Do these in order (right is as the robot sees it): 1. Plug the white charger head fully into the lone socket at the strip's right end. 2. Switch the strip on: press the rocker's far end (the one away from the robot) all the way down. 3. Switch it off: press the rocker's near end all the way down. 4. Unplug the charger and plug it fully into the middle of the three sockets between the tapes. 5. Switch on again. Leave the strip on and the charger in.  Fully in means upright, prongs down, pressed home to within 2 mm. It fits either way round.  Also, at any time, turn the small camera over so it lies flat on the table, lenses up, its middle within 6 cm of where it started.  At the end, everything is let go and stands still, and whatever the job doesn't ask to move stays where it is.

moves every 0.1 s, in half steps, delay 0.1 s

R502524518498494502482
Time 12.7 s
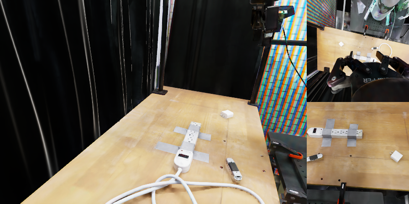C523 R586516404519598504485507401088e677431344

R506548536498488502482
R508568555496482504485
R508560551498484504495
R508562555498482504500
R507564560499480506500
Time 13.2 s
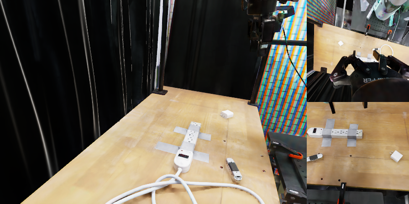C523 R588525409517599502491503400070e675430346

R507572568499476506500
R508558557501482506500
R508560559500480504500
R509564561501480506500
R509572567499476506500
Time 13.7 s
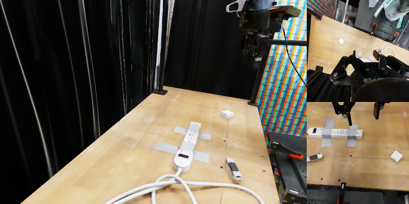C523 R589536418513599501502501400070e670429350

R508558557500482504500
R510562559500482504500
R507564564500480504500
R510574569501476506500
R508560557500480504500
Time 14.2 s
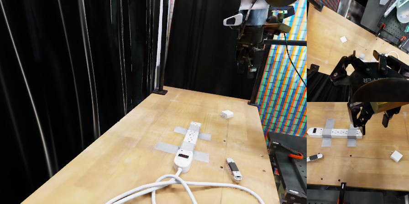C523 R590548427510599501513500401070e663428356

R508562557500482504500
R507566560501480506500
R505572566499478508500
R504558552499484506500
R502562554499482506500
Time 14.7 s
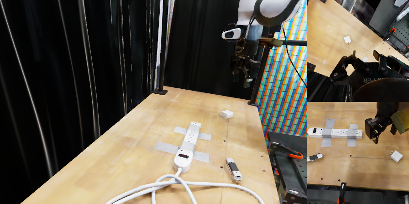C523 R593559436508600501523499403070e653428362

R499564561499482506500
R497572569499478506500
R497556561500484504500
R497562567502482504500
R497564569502480504500
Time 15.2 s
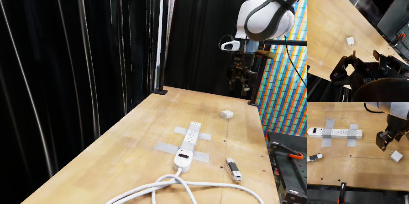C523 R594571444505600500533498406070e641430369

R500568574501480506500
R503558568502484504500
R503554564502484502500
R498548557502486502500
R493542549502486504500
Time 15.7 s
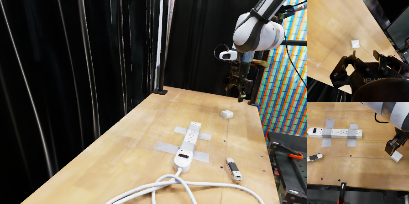C523 R596581452503600499542498409070e629434376

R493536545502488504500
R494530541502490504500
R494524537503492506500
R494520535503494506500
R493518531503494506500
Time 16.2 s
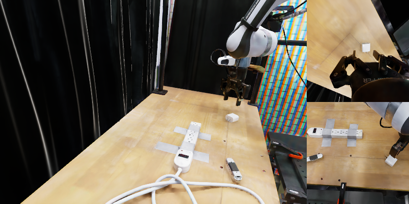C523 R596587456502600499547498412070e623438380

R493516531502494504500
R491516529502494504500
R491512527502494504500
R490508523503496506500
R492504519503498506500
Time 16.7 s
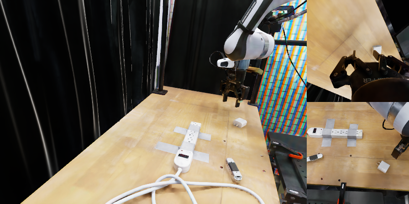C523 R596589458502600499549498413070e622440383

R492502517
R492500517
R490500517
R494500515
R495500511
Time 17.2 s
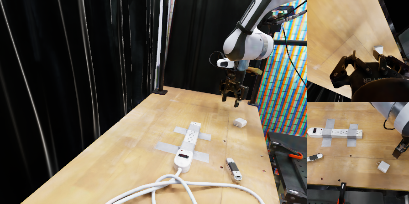C523 R596589460500600499549499413070e621440384

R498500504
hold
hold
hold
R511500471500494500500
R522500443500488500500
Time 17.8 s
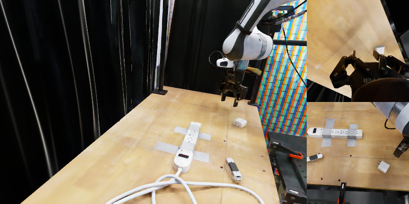C523 R595589461500600500550500413070e621440384

R533498416500484500500
R530492422500486500500
R531486412500484500500
R532484404500480502500
R534486404500480502500
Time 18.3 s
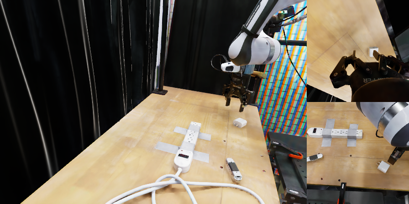C523 R600592450501600500557499418070e623439382

R526508421500484502500
R516522444500490502500
R508534463500494502500
R508536477
R511536487
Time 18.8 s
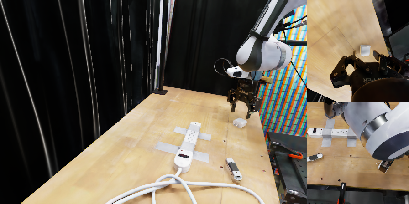C523 R602596441499600500562500421070e625438381

R511534491
R507528493
R504524496
R502520498
R500520500
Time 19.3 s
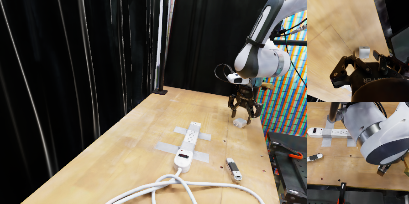C523 R603601440500600500562500422070e622440384

R500520502
R500516502
R500510502
R500506502
hold
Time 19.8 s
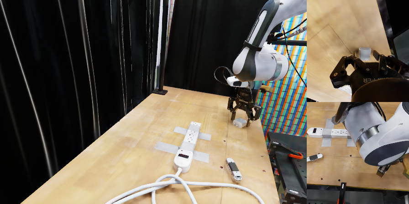C523 R603604440500600500562500422070e621442386

hold
hold
hold
R500500500500500500460
R500500500500500500460
R500500500500500500460
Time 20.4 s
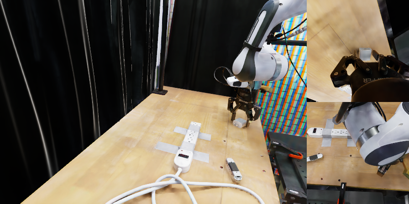C523 R603604440500600500562500422056e621442387

R500500500500500500460
R500500500500500500460
R500500500500500500460
R500500500500500500460
R500500500500500500460
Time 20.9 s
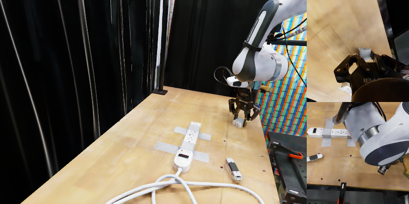C523 R603604440500600500562500422043e621442386

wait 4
R496474500500514500490
R492450501500530500490
R484446500500546500490
R475448493498554500490
R468458487496556500490
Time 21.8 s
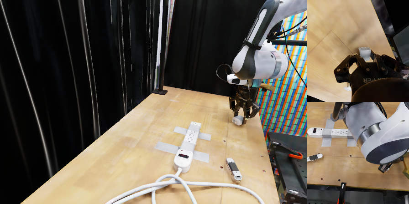C523 R603601442500600502551501414043e620441384

R468468485496558500490
R470476487494560501490
R473480489494560501490
R471484491494562501490
R471486493494562501490
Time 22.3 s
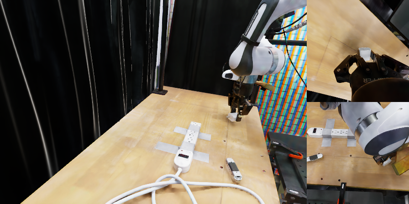C523 R597598442500600502516502401043e619440380

R469488493496562500490
R469492493496562500490
R469494493496562498490
R469496495494562499490
R470498497494564499490
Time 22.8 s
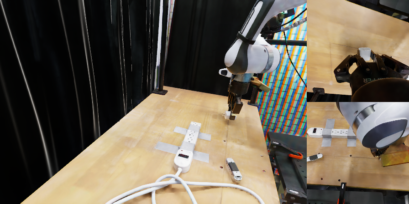C523 R592597442499600502480502402043e616440378

R470498497496564498490
R472498499496562498490
R472498497496562498490
R472498497496562498490
R470496497494564499490
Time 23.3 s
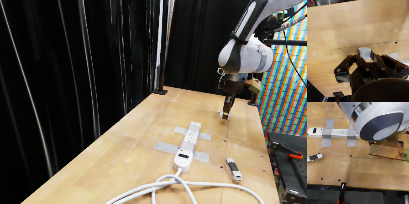C523 R586597443499600502446501416042e612442376

R470496497494564499490
R470496499496562498490
R470496499496562498490
R472498497496562496490
R472498497496562496490
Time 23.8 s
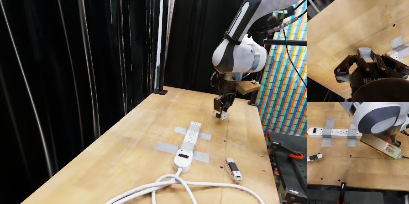C523 R581597443499600502420500440042e608444374

R470498497496562496490
R470496499496564498490
R470496499496564498490
R472496499496564498490
R472496499496562498490
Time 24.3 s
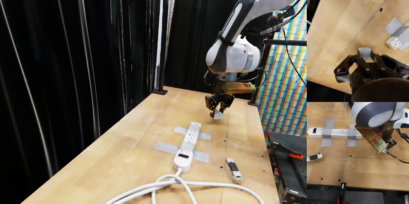C523 R576597444499600502404499473042e604446371

R472496499496562498490
R470498499496562498490
R472500499496562496490
R474504499496564496490
R480512498496552496490
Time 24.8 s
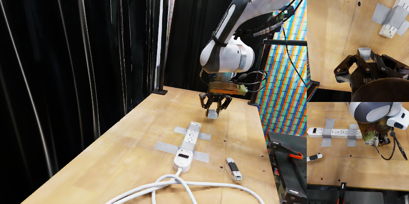C523 R571597444499600502400499505042e601448369

R486518498496540496490
R492520497496530496490
R494518497496524498490
R493514495496518498490
R491512493496514498490
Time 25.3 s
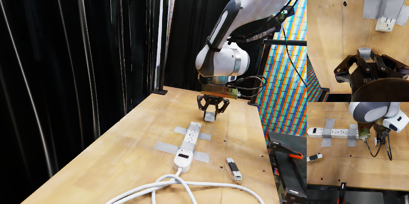C523 R570602445500600502403499525042e596452369

R491512493496510500490
R491512493496508500490
R491508495496508500490
R494502499496506500490
R494500499496506500490
